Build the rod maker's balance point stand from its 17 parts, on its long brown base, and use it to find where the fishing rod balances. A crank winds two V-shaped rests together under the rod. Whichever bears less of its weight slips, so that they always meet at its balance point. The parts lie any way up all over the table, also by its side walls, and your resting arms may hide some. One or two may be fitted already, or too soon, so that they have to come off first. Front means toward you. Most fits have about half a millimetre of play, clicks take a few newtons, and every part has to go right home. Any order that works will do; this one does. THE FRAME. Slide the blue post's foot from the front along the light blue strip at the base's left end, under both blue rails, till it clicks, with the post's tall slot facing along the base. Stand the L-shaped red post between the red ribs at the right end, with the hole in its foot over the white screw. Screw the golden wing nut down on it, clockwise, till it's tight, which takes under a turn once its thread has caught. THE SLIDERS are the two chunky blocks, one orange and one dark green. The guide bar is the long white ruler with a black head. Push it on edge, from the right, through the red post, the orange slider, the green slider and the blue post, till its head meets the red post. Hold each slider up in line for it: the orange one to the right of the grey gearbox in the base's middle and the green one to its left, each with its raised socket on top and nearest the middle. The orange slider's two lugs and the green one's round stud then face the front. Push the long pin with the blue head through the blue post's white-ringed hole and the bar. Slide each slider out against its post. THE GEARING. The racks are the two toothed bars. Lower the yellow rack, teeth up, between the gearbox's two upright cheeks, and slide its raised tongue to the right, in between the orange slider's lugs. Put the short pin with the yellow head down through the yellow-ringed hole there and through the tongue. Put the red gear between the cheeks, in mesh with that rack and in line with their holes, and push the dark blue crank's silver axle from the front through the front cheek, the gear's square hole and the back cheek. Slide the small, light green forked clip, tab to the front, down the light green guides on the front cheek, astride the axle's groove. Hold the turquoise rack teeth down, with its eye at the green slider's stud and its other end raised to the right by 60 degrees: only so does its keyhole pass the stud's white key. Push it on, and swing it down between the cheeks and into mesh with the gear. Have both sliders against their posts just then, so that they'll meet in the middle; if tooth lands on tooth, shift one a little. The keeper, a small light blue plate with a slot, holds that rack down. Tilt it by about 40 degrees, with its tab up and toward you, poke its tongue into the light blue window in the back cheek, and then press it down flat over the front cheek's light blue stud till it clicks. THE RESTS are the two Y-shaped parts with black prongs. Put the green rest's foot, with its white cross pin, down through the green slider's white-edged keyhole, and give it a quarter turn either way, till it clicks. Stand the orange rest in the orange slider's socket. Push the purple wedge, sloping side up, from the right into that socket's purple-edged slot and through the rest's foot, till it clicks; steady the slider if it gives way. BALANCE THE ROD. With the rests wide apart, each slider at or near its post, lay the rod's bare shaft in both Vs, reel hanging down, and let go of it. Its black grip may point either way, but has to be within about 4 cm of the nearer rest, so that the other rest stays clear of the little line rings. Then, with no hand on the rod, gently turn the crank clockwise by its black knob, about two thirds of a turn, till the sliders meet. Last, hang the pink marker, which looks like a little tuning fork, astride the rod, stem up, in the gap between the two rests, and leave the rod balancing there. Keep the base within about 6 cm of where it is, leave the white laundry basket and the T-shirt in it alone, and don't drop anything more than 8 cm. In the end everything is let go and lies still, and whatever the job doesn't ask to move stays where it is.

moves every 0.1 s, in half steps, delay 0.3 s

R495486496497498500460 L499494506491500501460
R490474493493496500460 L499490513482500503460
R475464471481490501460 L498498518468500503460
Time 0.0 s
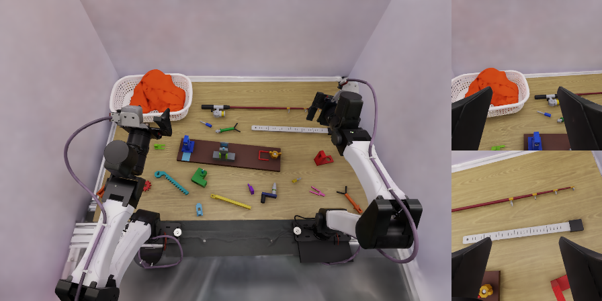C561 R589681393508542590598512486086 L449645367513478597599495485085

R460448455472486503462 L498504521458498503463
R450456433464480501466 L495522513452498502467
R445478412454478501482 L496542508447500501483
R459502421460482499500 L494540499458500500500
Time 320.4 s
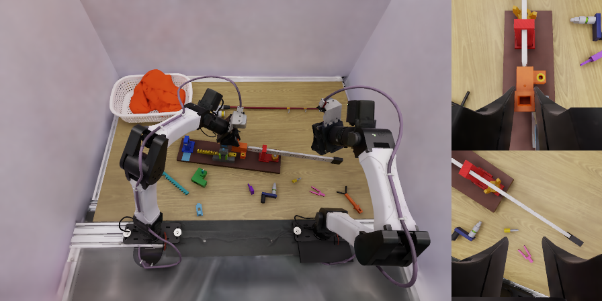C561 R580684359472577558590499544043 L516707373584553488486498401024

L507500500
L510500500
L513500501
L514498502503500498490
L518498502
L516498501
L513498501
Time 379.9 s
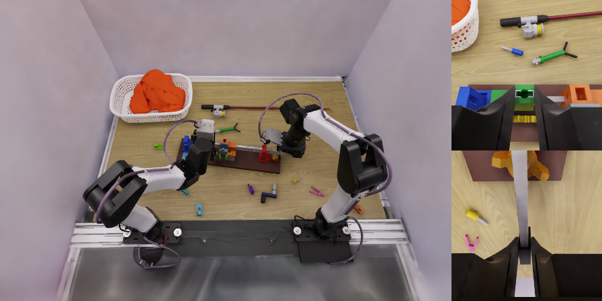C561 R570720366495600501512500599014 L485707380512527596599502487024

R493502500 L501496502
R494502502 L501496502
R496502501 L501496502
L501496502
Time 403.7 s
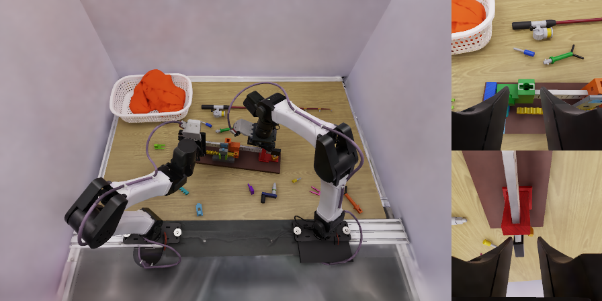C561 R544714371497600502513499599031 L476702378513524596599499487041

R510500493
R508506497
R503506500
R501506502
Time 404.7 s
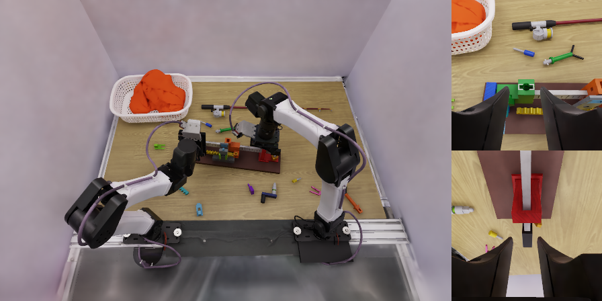C561 R546712369499600499513501599031 L476702378513524596599499487041

R498506501
R498504501
R498504501
R498504501
R498504501
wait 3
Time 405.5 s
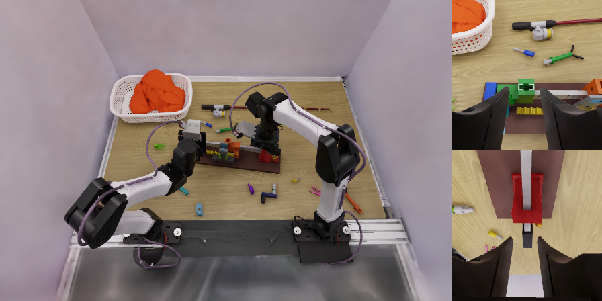C561 R547712369499600499513501599031 L476702378513524596599499487041

hold
R501486502497502500469 L496488491500500503500
R504470502496504501469 L490478480496502505500
R516452501487510506480 L466466480486504518500
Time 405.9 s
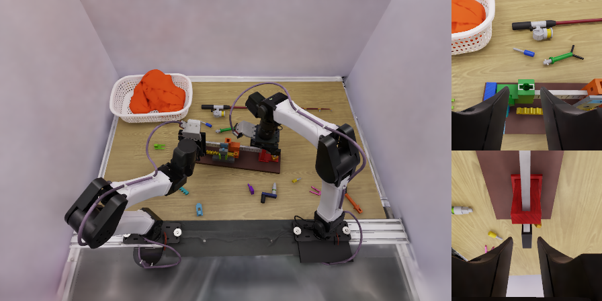C561 R546713369499600499513501599031 L476702378513524596599499487041

R526434499479516515500 L441458486476504529500
R536444489469522522500 L418466492463508538500
R538462478460524526500 L403494488452512546500
R532484465456522529500 L402522469441518545500
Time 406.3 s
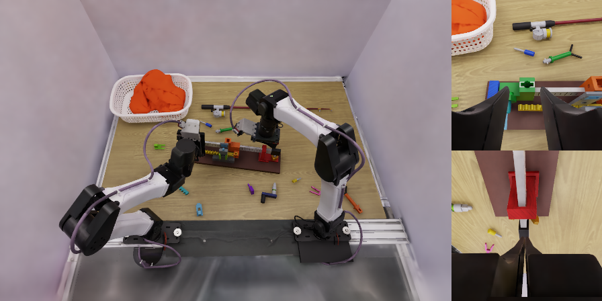C561 R548708372497600498517502599000 L474695376514525596599500485041

R521492463456522531500 L409532455437524540500
R506490467466516529500 L434532449446524528500
R499488471472516530500 L443518437450526519500
R497488475473518531500 L448508427449528512500
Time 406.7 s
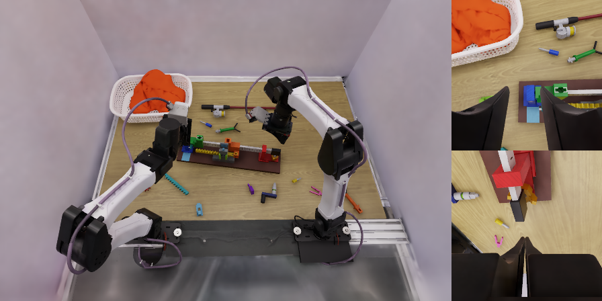C561 R555706372488598486529517594000 L460689379509539592598512485041

R498490477475518530500 L449498428453526506500
R501496477472520530500 L449490418456524500500
R503498476473522531500 L460494406454526494500
R496498473473520531500 L472498405457524491500
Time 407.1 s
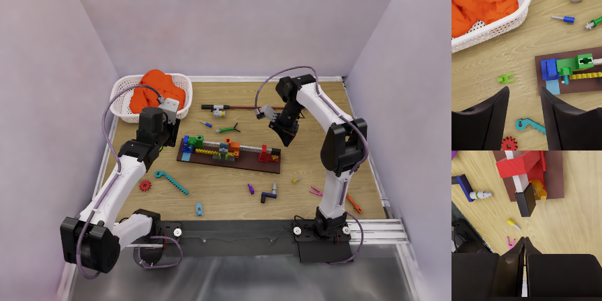C561 R559706370474593476536533588000 L447687373511560579596516476041

R497500472471524535500 L482502410462522488500
R498500477471528538500 L497510416468522486500
R498502477470532541500 L506518432474518487500
R499502481470536544500 L511514450481514491500
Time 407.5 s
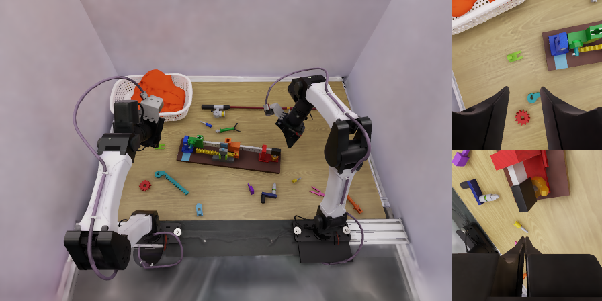C561 R562707369461588472541544580000 L439683365516570569595509469041

R492502486474538546500 L516506467488512494500
R490500493478538548500 L513502476494508495500
R489500498482540547500 L510500480495508496500
R487500506485542548500 L509498481495506496500
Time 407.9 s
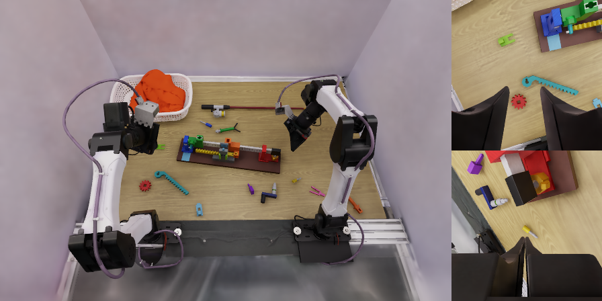C561 R565710367444577470547559566000 L438685359522575562593503464041

R488502511486544546500 L507498483497504495500
R486502515488544545500 L505496489
R486504518490546544500 L501498494
R485502520491548546500
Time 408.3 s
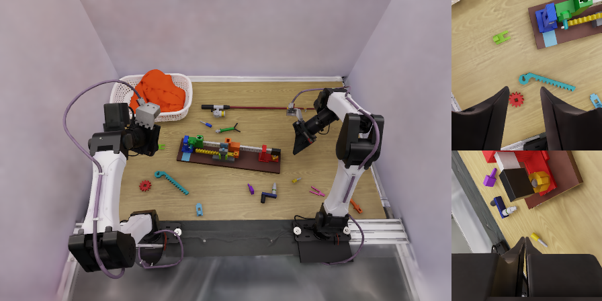C561 R567714366427564476547573550000 L440685357524576560592501462041

R483502522491550546500
R481502526493550545500
R471500528494546543500
R462496529496540540500
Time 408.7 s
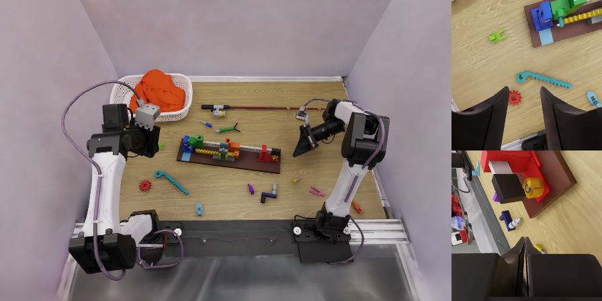C561 R568717366415552487544581538000 L440685356526576560592500461041

R460490531500534534500
R469482529503526528500
R473472531506518523500
R475462530510512520500
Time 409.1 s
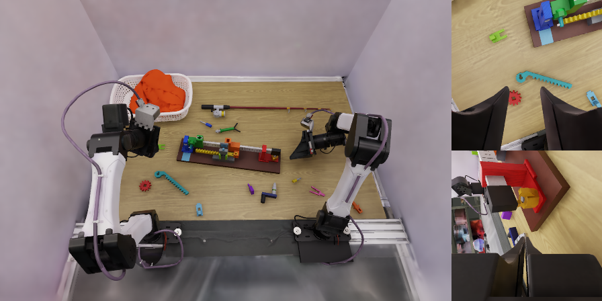C561 R565722366408538504538590523000 L440685356525576560592499461041

R470458524508510519500
R467458516508506519500
R465458513507504517500
R470460514507504517500
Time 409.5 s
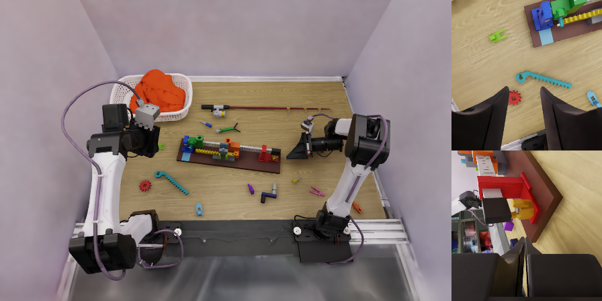C561 R563724368406534510535591521000 L440685356525576560592499461041

R477462512506504515500
R481460511508502514500
R484460512506502513500
R484460509506500513500
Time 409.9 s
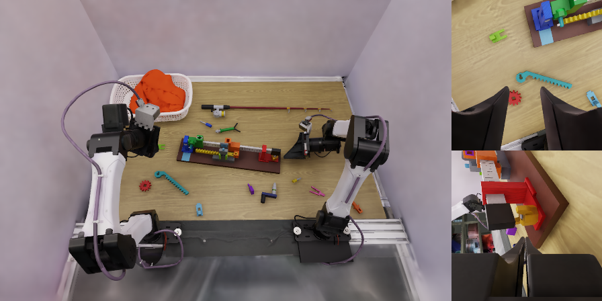C561 R560724368406532512534592519000 L440685356525576560592499461041

R483460507506500513500
R485464506506500513500
R491472504504500509500
R495486503502502506500
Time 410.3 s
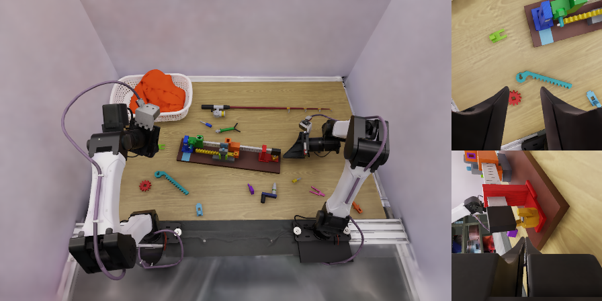C561 R560722369406531512533592521000 L440685356525576559592499461041

R500496503
hold
hold
hold
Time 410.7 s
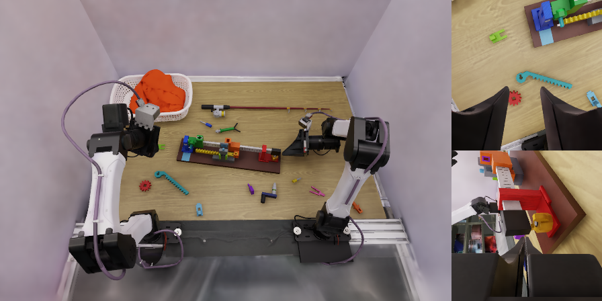C561 R558719369404526513529593522000 L440685356525576560592499461041

hold
hold
hold
hold
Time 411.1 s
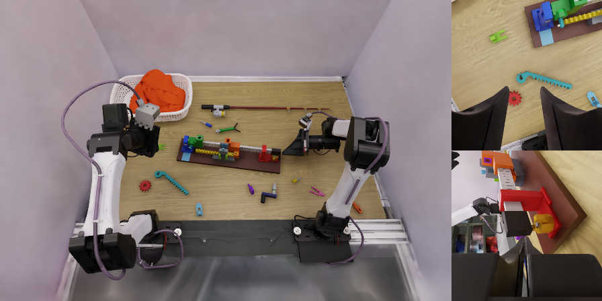C561 R558718370404526514528593522000 L440685356525576560592500461041

hold
R493500500
R486498500
R480498502
R476498505
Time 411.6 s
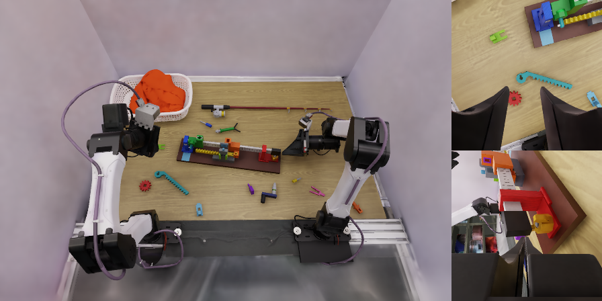C561 R558718370404526514529593522000 L440685356525576560592500461041

R479500508501498502500
R480502510
R479502508
R475500506
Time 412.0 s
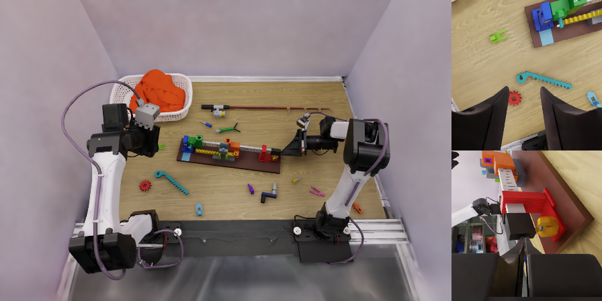C561 R555718369405526514529593522000 L440685356525576560592500461041

R473498504
R475496506
R480498507
R482496506502498503500
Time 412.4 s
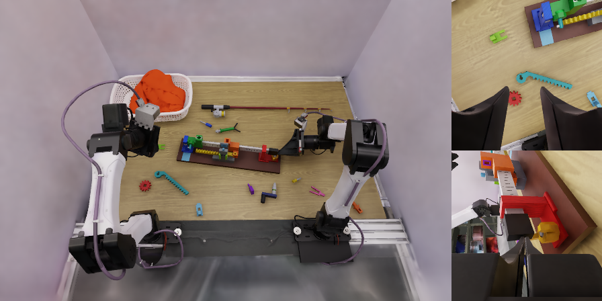C561 R553718370404526513529593521000 L440685356525576560592500461041

R482494503501496504500
R487494502502496503500
R487494502503496505500
R487494502503496505500
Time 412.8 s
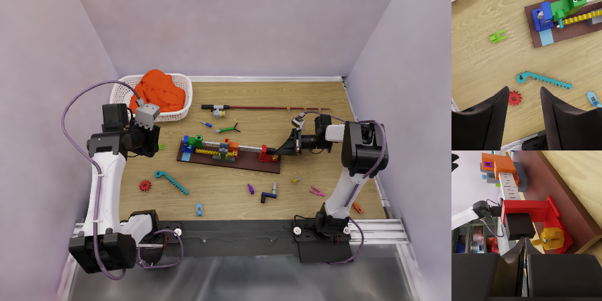C561 R551718370404526513528594521000 L440685356525576560592500461041

R487494502503496505500
R488494501505496504500
R488494501505496504500
R487494502505496504500
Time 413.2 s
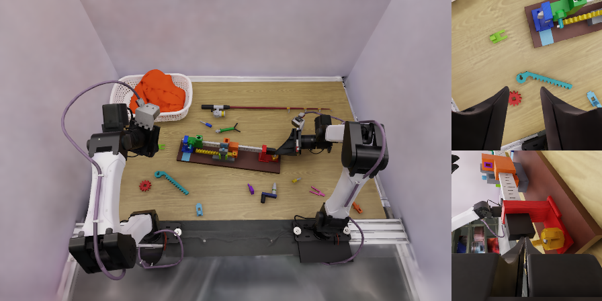C561 R551718370404526513528594520000 L440685356525576560592500461041

R487494502505496504500
R488494501505494504500
R488494501505494504500
R487494502505494504500
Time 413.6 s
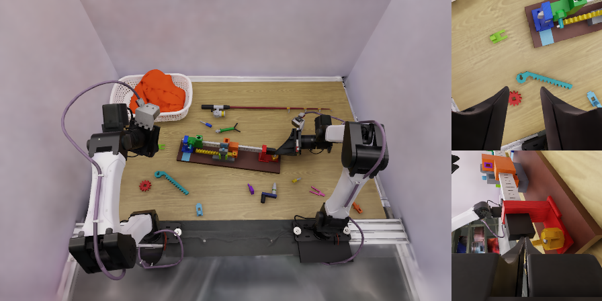C561 R551718370404526514528594521000 L440685356525576560592500461041

R487494502503494505500
R488494501502494503500
R493496500501498502500
R500500500500500500500
R514502500
R529504499500500497500
R556504502501500492500
R581506511502500486500
R570512509501500487500
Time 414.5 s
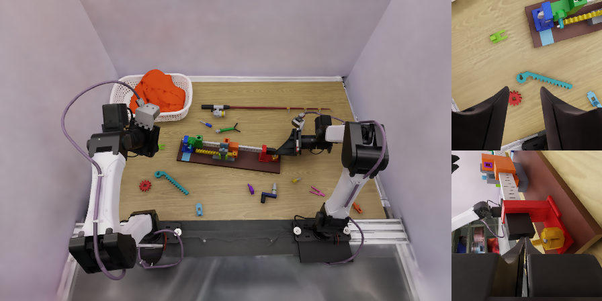C561 R551718369404526513528594521000 L440685356525576560592500461041

R560506499502490479500
R551492493506478471500
R535480504515470462500
R521482509518466460500
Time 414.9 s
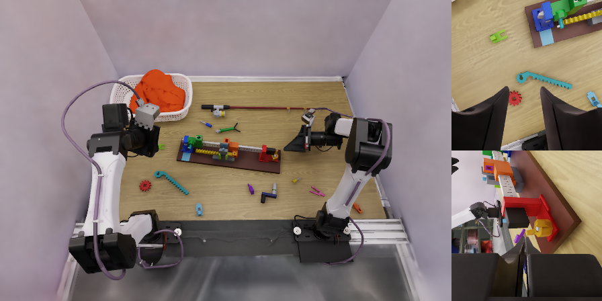C561 R561716373406528517532591525000 L440685356525576560592500461041

R500496507518466460500
R485500513521468458500
R469504529529470457500
R464504543534476458500
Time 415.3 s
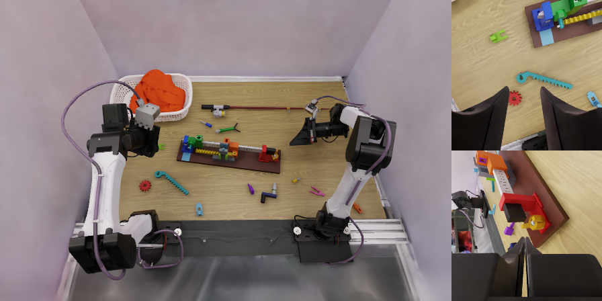C561 R565711377410542510542581541000 L440685356525576560592500461041

R458502562541484461500
R454504577546490465500
R465504572538496471500
R461504577540500477500
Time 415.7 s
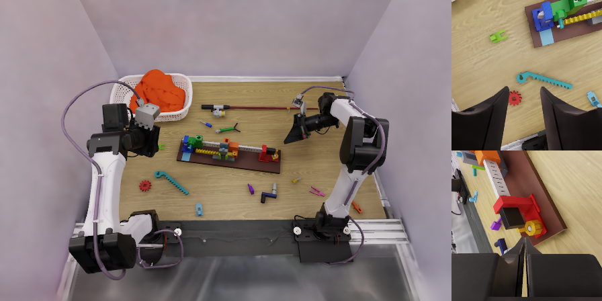C561 R557711379416555503546568557000 L440685356525576560592500461041

R456502583540504481500
R448498586544504483500
R437496584545506488500
R430496582545508490500
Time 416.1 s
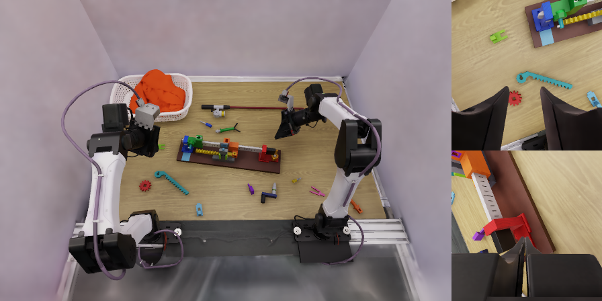C561 R549713386422562508549553569000 L440685356525576560592500461041

R429496580544510493500
R448496569535510494500
R444496567535512497500
R440498565536512502500
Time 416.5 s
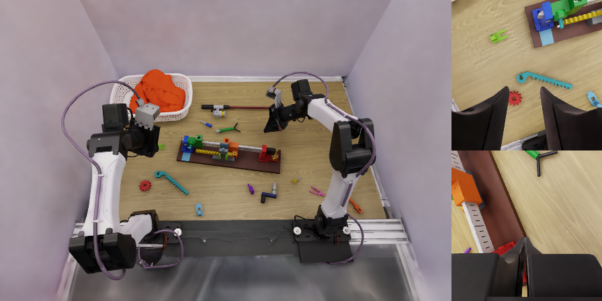C561 R537713394424562518549538578000 L440685356525576560592500461041

R426502565537512503500
R439502556530510504500
R435504556529512506500
R433516555529514509500
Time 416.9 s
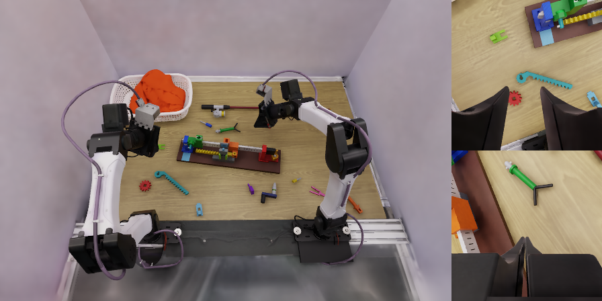C561 R528713399423558526549528582000 L440685356525576560592500461041

R421526554530514511500
R434524545523512508500
R431520544524512510500
R429516545525514514500
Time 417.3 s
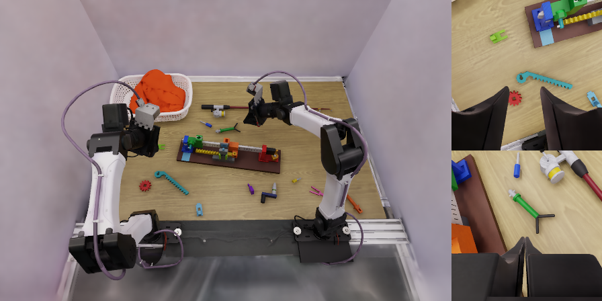C561 R518711402421552533549521585000 L440685356525576560592500461041

R419522545526514516500
R433524538521514512500
R441528535518514512500
R453522538517514510500
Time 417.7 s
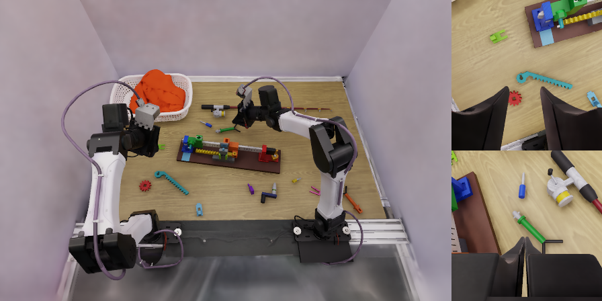C561 R505714404418543537548516586000 L440685356525576560592500461041

R457522540517514510500
R459526536513514508500
R464518536513512508500
R472504537515512507500
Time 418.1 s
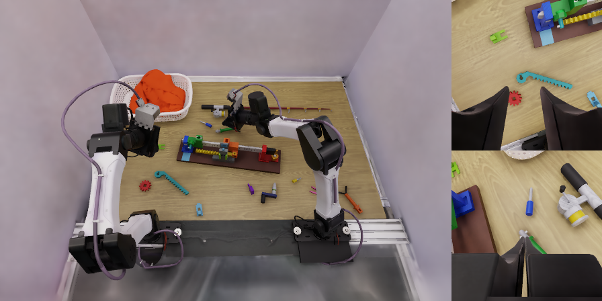C561 R496719405416538539547515587000 L440685356525576560592500461041

R477496541515512507500
R479494542515512507500
R476498542515512507500
R475504537513510505500
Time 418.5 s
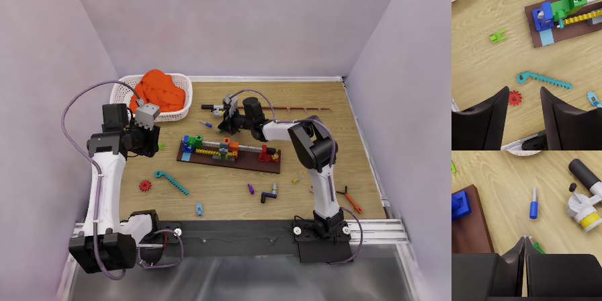C561 R493723404416537540548516586000 L440685356525576560592500461041

R476508535511510505500
R480502534511510505500
R486496535511510505500
R488492535512510504500
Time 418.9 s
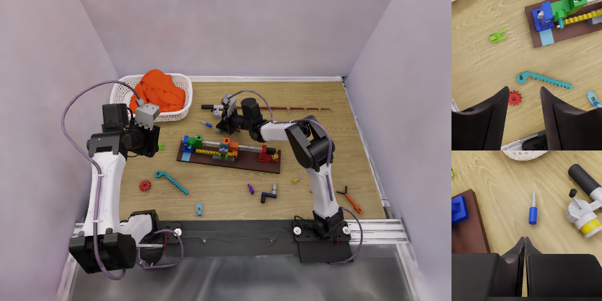C561 R490725405416536540548515587000 L440685356525576560592500461041

R490492534512510504500
R490492534512510504500
R492496533511510505500
R493496527510510503500
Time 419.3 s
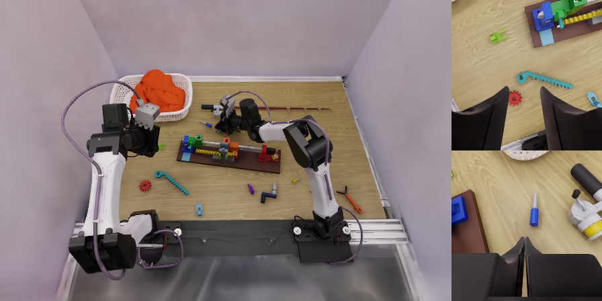C561 R490725406416535540548515587000 L440685356525576560592500461041

R497496517507508503500
R497494510
R499492506
hold
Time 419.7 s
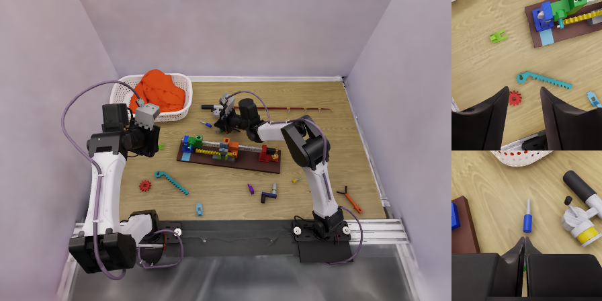C561 R489725409417533545551512585000 L440685356525576560592500461041

hold
hold
hold
R502502499499498498529
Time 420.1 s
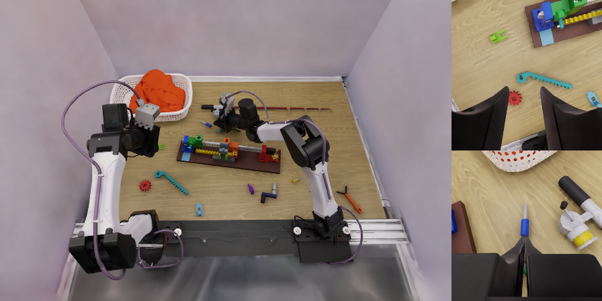C561 R488724410417531547552511585000 L440685356525576560592500461041

R502502499499498498529
R502502499499498498525
R502504499
R503504498
R503506498
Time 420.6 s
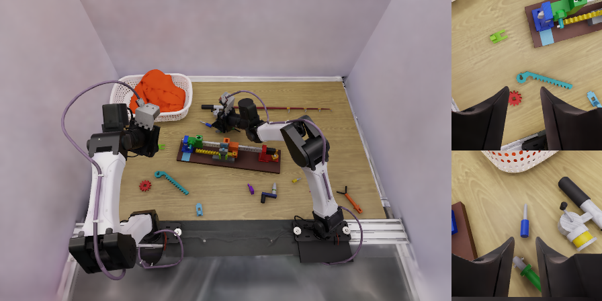C561 R488724410417531547552511585028 L440685356525576560592500461041

R503506498
R490514503496502498500
R480522507495504496500
R479522508497504495500
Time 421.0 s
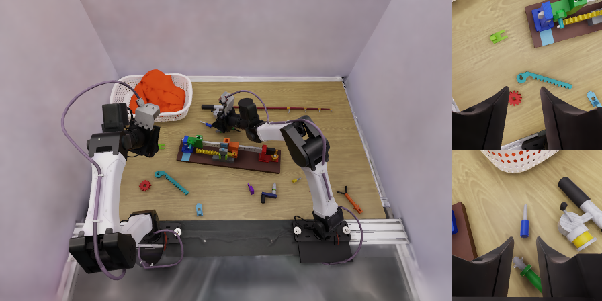C561 R488724410417531547552511585028 L440685356525576560592500461041

R477528502497504495500
R479528498495504496500
R480524502
R482522503
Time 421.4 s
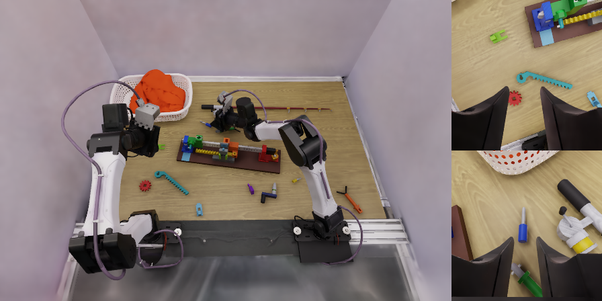C561 R486726412418533547552511584028 L440685356525576560592500461041

R487518502
R487516502
R484516502
R482516503
